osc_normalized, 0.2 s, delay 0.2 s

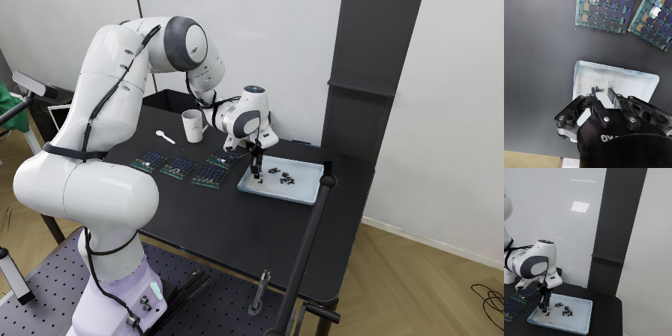R 615 -72 50, 2 -2 -100, 98 22 1, 34. Camera -285 -437 862, 71 31 -63, 39 -92 -1

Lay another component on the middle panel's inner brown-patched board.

[0.000, 0.004, -0.011, 0.000, 0.000, 0.007, 0.21]
